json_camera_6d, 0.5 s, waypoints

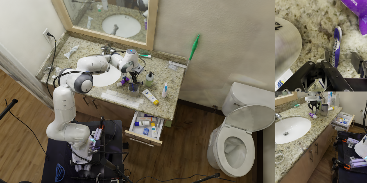R -27 -87 1513, 4 57 82, -16 -81 57, 44. Camera 1332, 0 -45 -89
{"arm": {"position": [-0.027, -0.087, 1.513], "rotation": [-0.987, 0.153, -0.052, -0.155, -0.808, 0.568], "gripper": 0.044}}

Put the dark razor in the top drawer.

{"arm": {"position": [-0.023, -0.091, 1.518], "rotation": [-0.986, 0.156, -0.057, -0.160, -0.809, 0.566], "gripper": 0.045}}
